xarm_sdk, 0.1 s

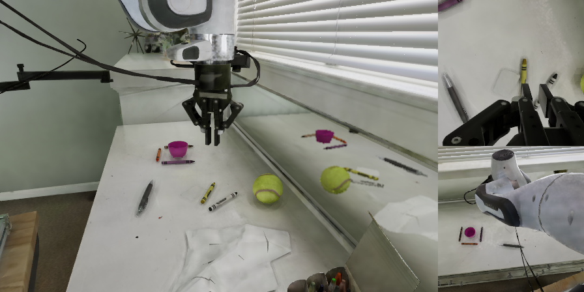R 532 61 123, -1 0 -100, 74 -67 0, 17. Camera 286 -483 344, 40 84 -37, 90 -43 0
arm.set_servo_cartesian([531.7, 61.3, 122.9, -179.7, 0.3, 47.5])
arm.set_gripper_position(160)

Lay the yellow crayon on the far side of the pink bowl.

arm.set_servo_cartesian([528.4, 52.6, 113.4, -177.0, -1.8, 47.4])
arm.set_gripper_position(228)
